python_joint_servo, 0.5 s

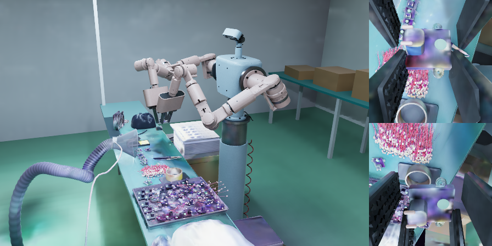R joints -10 103 53 -41 56 106 117, 473 11 279, -9 30 -95, -96 -28 0, 51. L joints -146 -101 137 -96 -47 110 -2, 463 44 286, 12 -40 -91, -96 -29 1, 34. Camera 938 1679 891, -32 -88 -34, -94 34 0
right.servo_j([-0.174, 1.794, 0.918, -0.717, 0.978, 1.852, 2.050])
right.gripper.move(0.051)
left.servo_j([-2.548, -1.766, 2.391, -1.676, -0.826, 1.912, -0.033])
left.gripper.move(0.034)

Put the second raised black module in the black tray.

right.servo_j([-0.129, 1.756, 0.940, -0.760, 1.001, 1.922, 2.062])
right.gripper.move(0.056)
left.gripper.move(0.000)
